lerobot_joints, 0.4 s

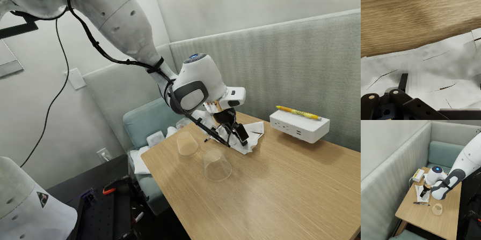R joints 18 44 -6 -117 15 175 -3, 603 97 7, 19 0 -98, -1 100 0, 88. Camera 364 -385 447, 12 87 -47, 89 -31 -34
{"j1.pos": 17.5, "j2.pos": 44.5, "j3.pos": -6.2, "j4.pos": -117.5, "j5.pos": 14.8, "j6.pos": 174.7, "j7.pos": -2.6, "grip.pos": 100}

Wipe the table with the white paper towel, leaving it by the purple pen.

{"j1.pos": 24.7, "j2.pos": 47.9, "j3.pos": -8.1, "j4.pos": -111.3, "j5.pos": 13.8, "j6.pos": 170.1, "j7.pos": 1.5, "grip.pos": 100}
